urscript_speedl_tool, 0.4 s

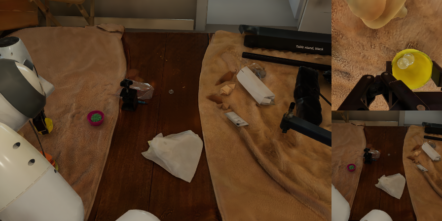R -428 844 792, 2 100 3, -32 -2 95, 59. Camera 892, -1 70 71, 100 2 0

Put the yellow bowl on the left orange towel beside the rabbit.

speedl(in_tool([0.000, -0.001, 0.016, 0.01, 0.00, 0.01]), a=5)
rq_move(200)
